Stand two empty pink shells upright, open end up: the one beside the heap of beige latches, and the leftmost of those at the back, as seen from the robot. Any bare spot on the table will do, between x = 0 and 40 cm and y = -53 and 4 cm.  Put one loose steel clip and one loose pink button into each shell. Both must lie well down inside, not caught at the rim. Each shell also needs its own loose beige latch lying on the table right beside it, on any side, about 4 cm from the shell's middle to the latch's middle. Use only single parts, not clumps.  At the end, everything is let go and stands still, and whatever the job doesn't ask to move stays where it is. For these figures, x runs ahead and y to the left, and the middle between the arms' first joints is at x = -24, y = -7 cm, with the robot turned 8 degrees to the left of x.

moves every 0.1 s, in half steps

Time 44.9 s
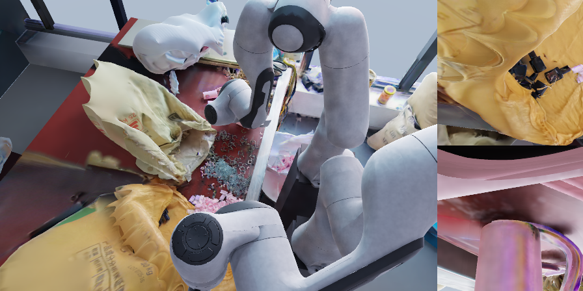C557 R543738455567550555435502576030e547600409 L494674283500600500518500598078e605589313

hold
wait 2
R502500500498500500516
R502500500498500500516
R500500500500500502515
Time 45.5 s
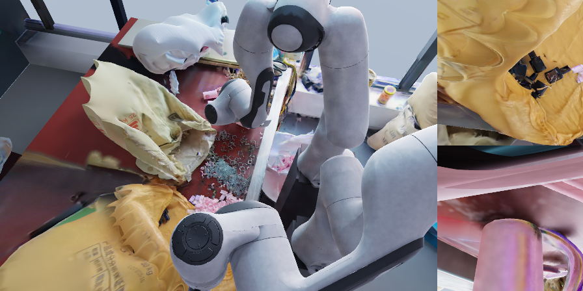C557 R543738455567551555435503576048e546600409 L494674283500600500518500598078e605589313

hold
R498494500
R498494498
R498494498
R500494498
R491472491
R482450484
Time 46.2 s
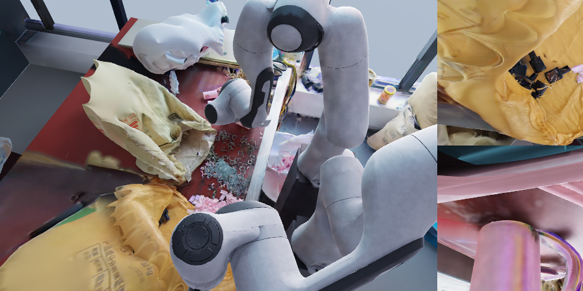C557 R543739455566551555435503576045e546600409 L494674283500600500518500598078e605589313

R473438471498494502500
R467432455494488501500
R470438439488480501500
R473446428484474502500
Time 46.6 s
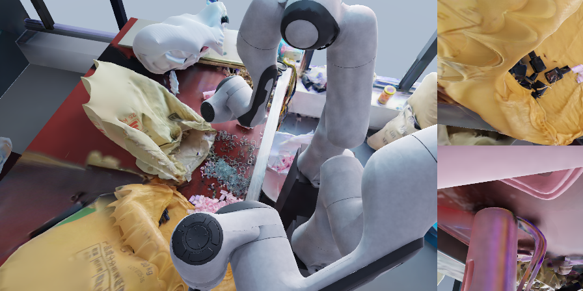C557 R535732452560555558429502571045e553595406 L494674283500600500518500598078e605589313

R476460420478468502500
R476472416476462504500
R476484416473458507500
R476490418473456507500
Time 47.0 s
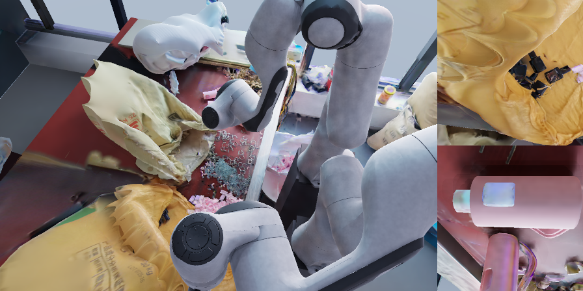C557 R529729442547563562417506556045e560591401 L494674283500600500518500598078e605589313

R474494420473454509500
R472498424475452509500
R472504424475452509500
R472508424475452509500
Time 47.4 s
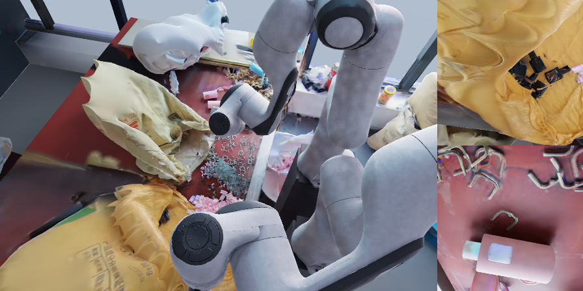C557 R523731431528574561407507535045e564589398 L494674283500600500518500598078e605589313

R470514425475452509500
R470518425477452508500
R473522430479454506500
R476522436480458506500
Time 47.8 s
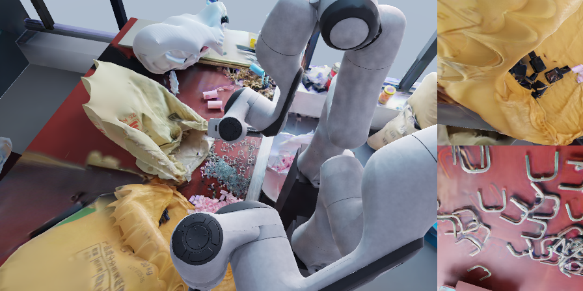C557 R517734421510582556401504511045e565589397 L494674283500600500518500598078e605589313

R481522446484466504500
R490518463490478501500
R493520469492482501500
R493520471492484501500
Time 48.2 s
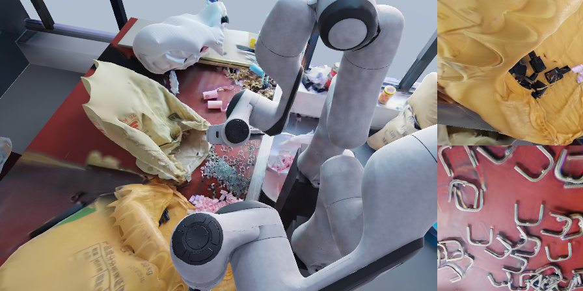C557 R515736416502585552400503499045e564589397 L494674283500600500518500598078e605589313

R491520471492486501500
R491520475494488501500
R490518477494490503500
R488518477494492503500
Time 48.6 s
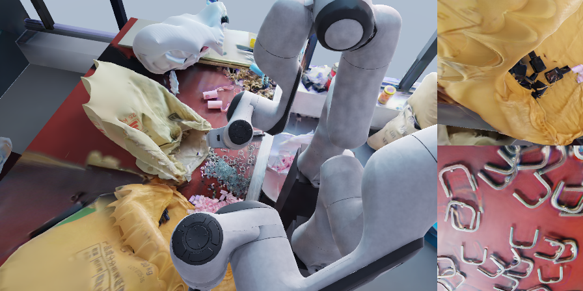C557 R514737413497587549400502490045e563590398 L494674283500600500518500598078e605589313

R486518477494492503500
R486518479496492502500
R488514483
R493512487
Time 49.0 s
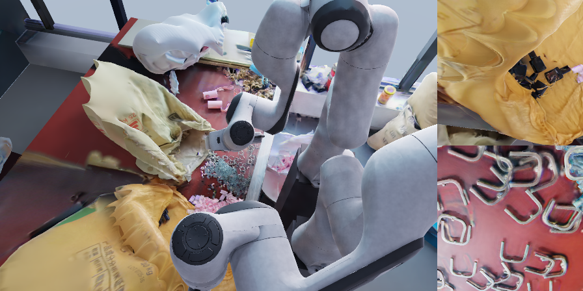C557 R513739411494588547401500486045e561590398 L494674283500600500518500598078e605589313

R493510491
R495508492
R495508492
R495508492
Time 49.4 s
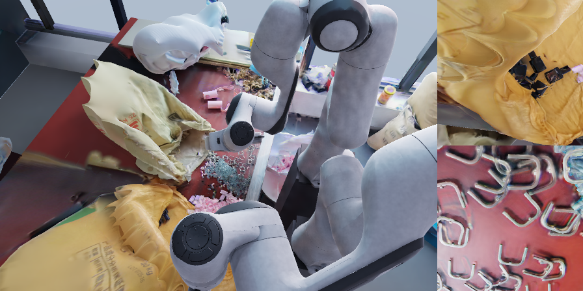C557 R512739411494588547401500486045e561590398 L494674283500600500518500598078e605589313

R495508492
R495506494
R498504496
hold
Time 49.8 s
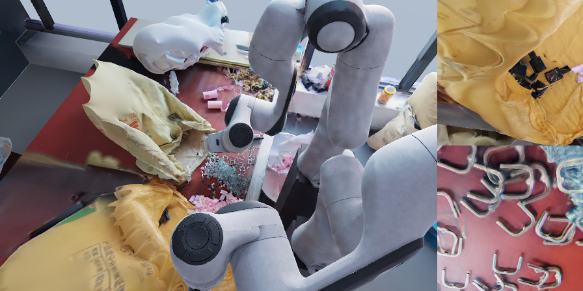C557 R512740410494588546401500486045e559591398 L494674283500600500518500598078e605589313

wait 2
R500496502
R500496502
R500496502
R500496502
R500496502
R500496502
R500512502500494500486
R500524502500490500486
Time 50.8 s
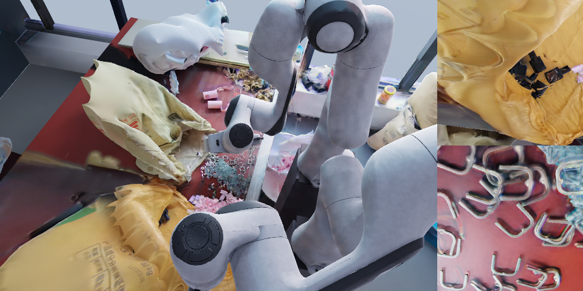C557 R512740410493588547401500485029e558591398 L494674283500600500518500598078e605589313

R500534502500488500500
R500534502498492498508
R500536504
R498534504498498498500
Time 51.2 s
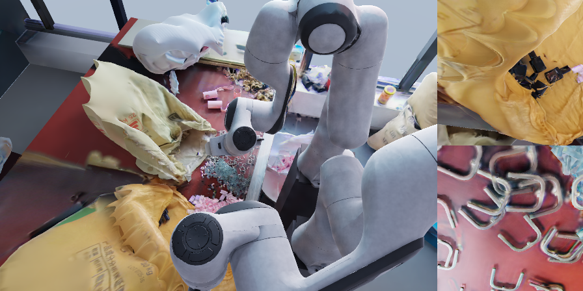C557 R512743409490588547402499480031e555593399 L494674283500600500518500598078e605589313

R498530504
R498524504
R500518504
R500514504
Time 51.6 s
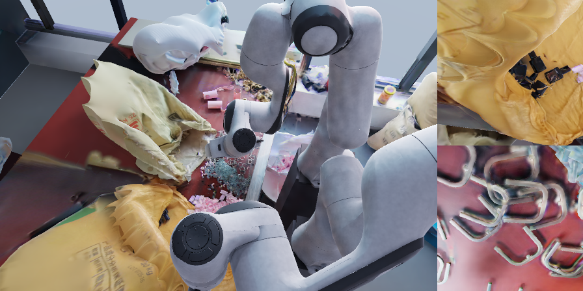C557 R511746409490588546402499479031e552595400 L494674283500600500518500598078e605589313

R501510506
R501512506
R503516506
R504518504
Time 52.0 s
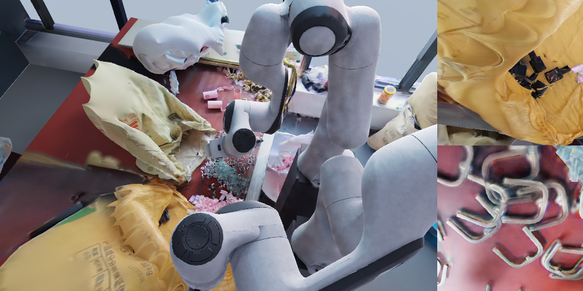C557 R511746410489588546402499479031e552595400 L494674283500600500518500598078e605589313

R504520504
R504520502
R502518504
R502514504
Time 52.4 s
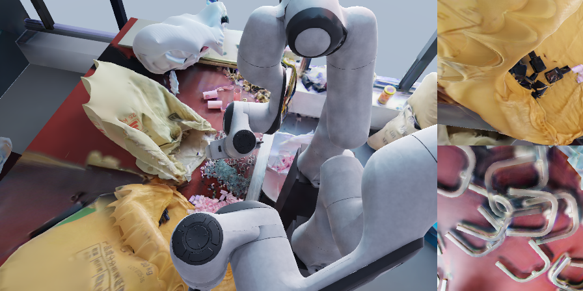C557 R512748409490588546402499479031e550596400 L494674283500600500518500598078e605589313

R500510504
R500508504
R500506504
R502506504
R502506504
R502506504
R502506504
R502506504
R502506504
R502506504
R502506504
R502506504
R502506504
R502506504
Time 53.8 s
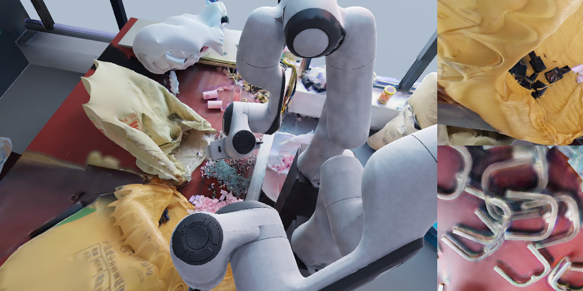C557 R512749409490588546402500479031e549597400 L494674283500600500518500598078e605589313

R502504504500500498481
R502502504500500498481
R502502504500500498493
R502502504
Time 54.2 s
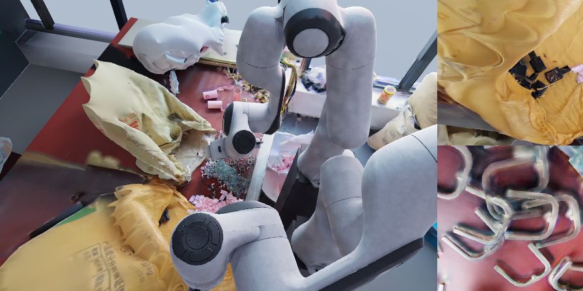C557 R512749409490588546402500479017e549596400 L494674283500600500518500598078e605589313

R502502504
R502502504
R502502504500500498506
R502502504
R502502504
R502502504
R502502504
R502502504
R502502504
R502502504
R502502504
R502502504
R502502504
R503488506
R505474506498502498500
R512464517494516501500
R521456528490528501500
R532454539486538501500
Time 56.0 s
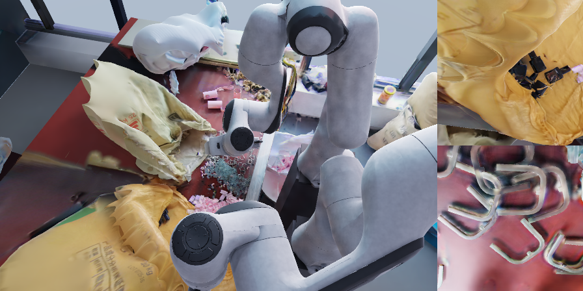C557 R511747411491588546401498485017e551596401 L494674283500600500518500598078e605589313

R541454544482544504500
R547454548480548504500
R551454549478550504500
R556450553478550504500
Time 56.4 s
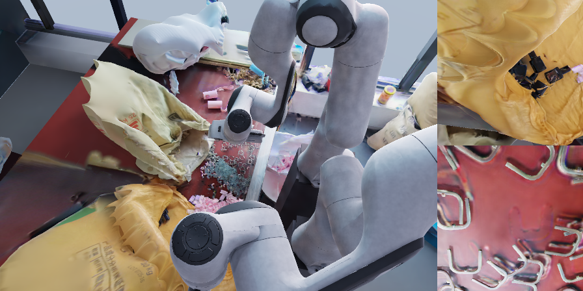C557 R517743420501592539401496512017e559592404 L494674283500600500518500598078e605589313

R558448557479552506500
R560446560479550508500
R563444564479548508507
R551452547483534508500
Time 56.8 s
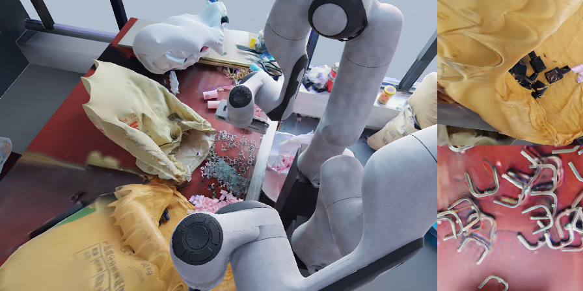C557 R524737431509595530408497538012e567589406 L494674283500600500518500598078e605589313

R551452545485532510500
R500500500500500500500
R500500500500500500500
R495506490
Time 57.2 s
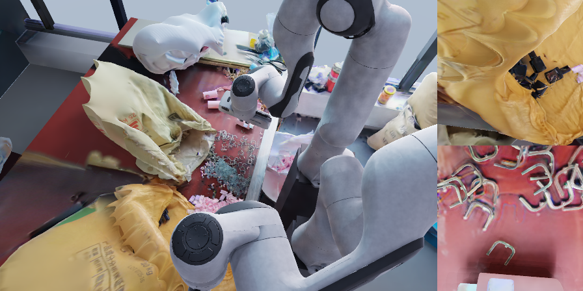C557 R526735434509596528410496543011e572588406 L494674283500600500518500598078e605589313

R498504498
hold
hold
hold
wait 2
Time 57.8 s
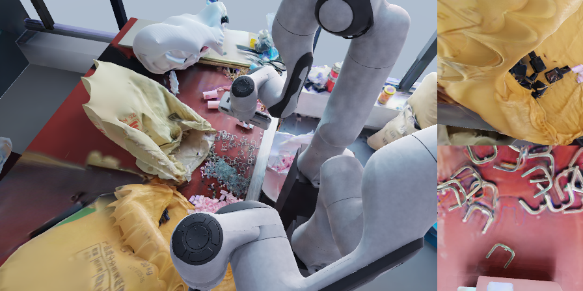C557 R526736434510596528410496543011e571588406 L494674283500600500518500598078e605589313

R496500496504488500500
R489502491508472497500
R483504488512460497500
R481506488514456497500
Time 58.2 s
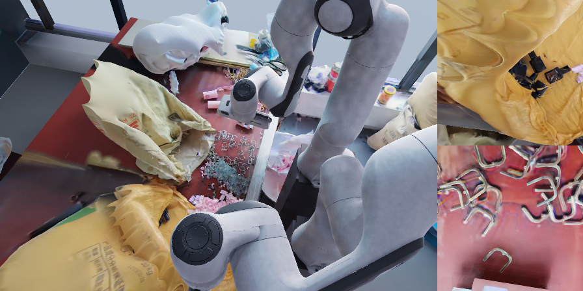C557 R525736433506595532405496531011e570588406 L494674283500600500518500598078e605589313

R477506486516454496500
R472508485518452496500
R468508479518452496500
R463508476518450496500
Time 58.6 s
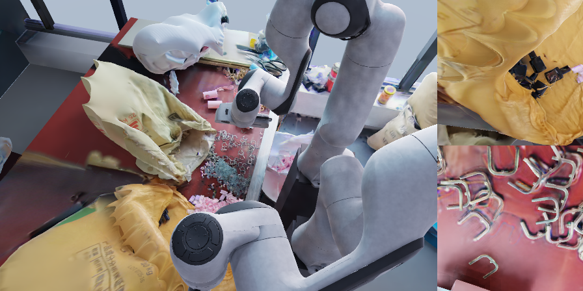C557 R521737431499592540400496508011e568589406 L494674283500600500518500598078e605589313

R461510474516452496500
R463510476516458496500
R470508479514464497500
R474508482512472497500
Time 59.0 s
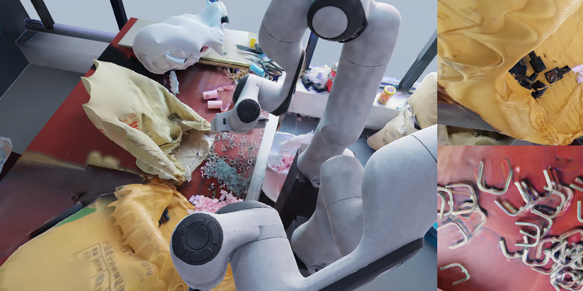C557 R517738427492589544401498487011e564590405 L494674283500600500518500598078e605589313

R478506484510476497500
R480506486508478499500
R480506486508478499500
R480506486508478499500
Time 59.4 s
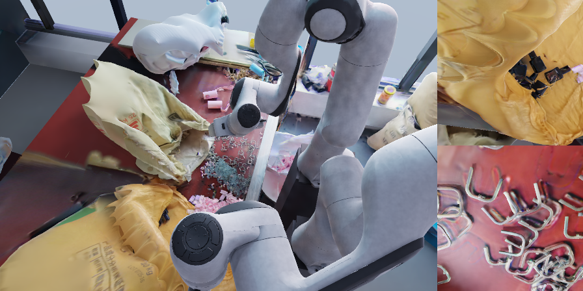C557 R514738426488588546403499477011e563591405 L494674283500600500518500598078e605589313

R485506489508482499500
R489504491506488499500
R495502494504494500500
R498502496
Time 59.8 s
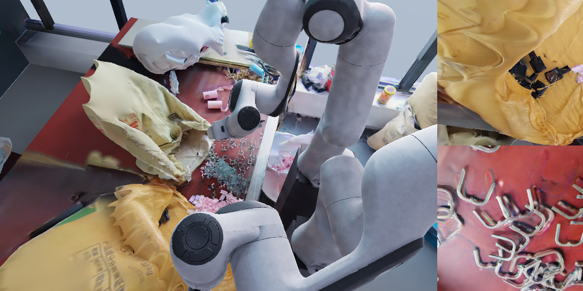C557 R513739425486587547404500472011e561591405 L494674283500600500518500598078e605589313

hold
hold
hold
hold
hold
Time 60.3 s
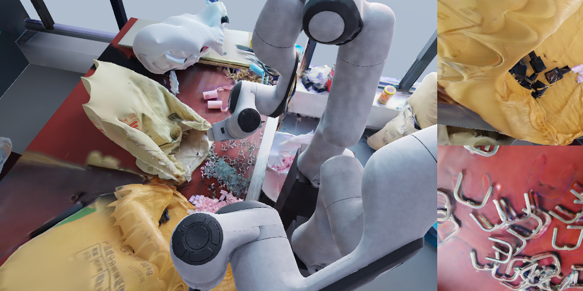C557 R512739424486587547404500471011e561591405 L494674283500600500518500598078e605589313

hold
hold
hold
hold
